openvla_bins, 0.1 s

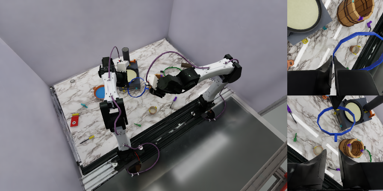R 53 -32 836, -71 -3 71, 22 -96 18, 32. L -102 -68 942, 51 1 86, 85 14 -51, 3. Camera 940, 0 -53 -85

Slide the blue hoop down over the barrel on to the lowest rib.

128 128 128 128 128 128 98 128 128 128 128 128 128 0
